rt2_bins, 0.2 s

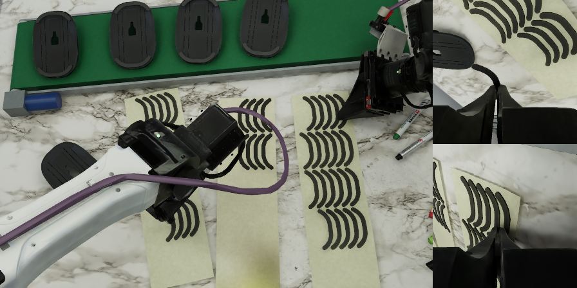R 413 -133 16, 18 67 -72, 13 -74 -66, 0. L 225 186 94, 27 26 -93, -57 -73 -37, 5. Camera 4 0 852, 38 10 -92, 4 -99 -9

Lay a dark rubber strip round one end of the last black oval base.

0 128 128 128 128 128 128 255 131 147 127 130 133 122 255
